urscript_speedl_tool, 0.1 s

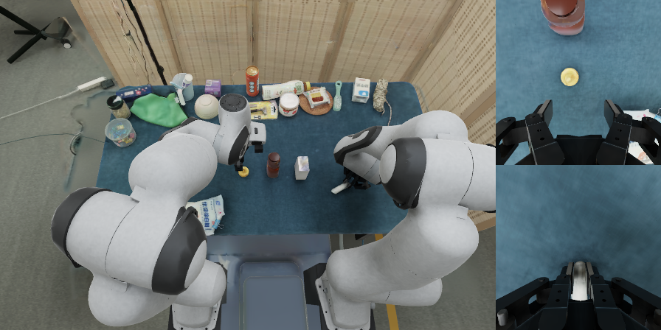R 372 1063 409, -17 98 -9, 48 0 -87, 13. L -49 921 448, 0 100 0, 2 0 -100, 62. Camera 1088, -2 91 42, 100 2 0

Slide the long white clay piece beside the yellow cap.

speedl(in_tool([-0.107, -0.034, -0.147, 0.05, 0.01, 0.20]), a=5) # right
rq_move(254) # right
speedl(in_tool([0.000, 0.000, 0.000, 0.00, 0.00, 0.00]), a=5) # left
rq_move(68) # left
